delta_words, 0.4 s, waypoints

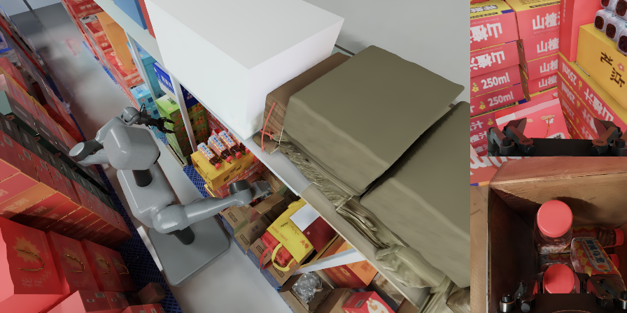R 120 1510 609, -16 97 16, 84 5 53, 38. L -429 1151 995, 80 57 17, 21 -1 -98, 89. Camera 1795, 0 84 55, 100 0 0

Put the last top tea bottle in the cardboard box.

R left 1 down 23 away 2 tipaway 0 close 38
